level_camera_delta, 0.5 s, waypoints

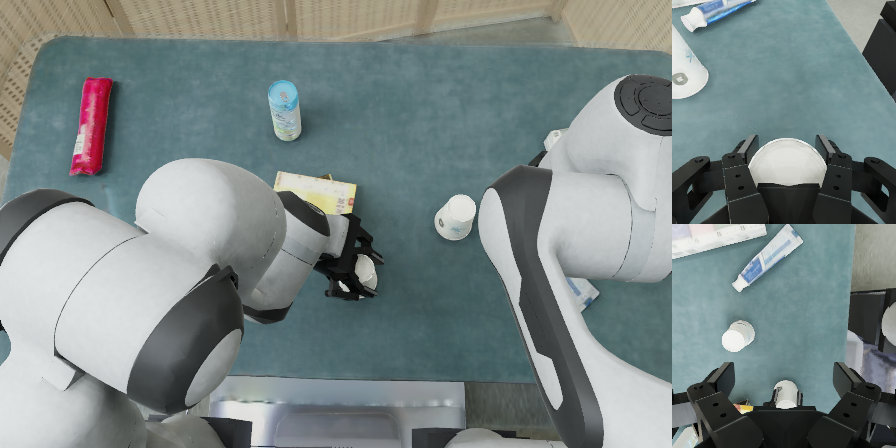R 269 773 266, -1 100 1, -5 0 -100, 85. L 70 1042 266, 68 71 -17, -24 -1 -97, 51. Camera 1100, 1 94 33, 100 -1 0

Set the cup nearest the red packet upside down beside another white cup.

L500500500500500500534
